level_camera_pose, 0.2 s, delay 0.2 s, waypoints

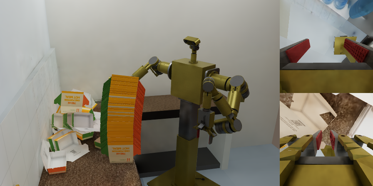R -209 931 1835, 5 98 -21, -24 22 95, 21. L 387 806 1364, 1 100 0, -64 1 77, 83. Base. Head -15 30. Camera 1065, 0 34 94, 100 0 0
R448733709505598479476522595021 L597701591501600500436501577083 B500500500 E500500

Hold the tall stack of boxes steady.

R445740707521596479530514594023 E503500
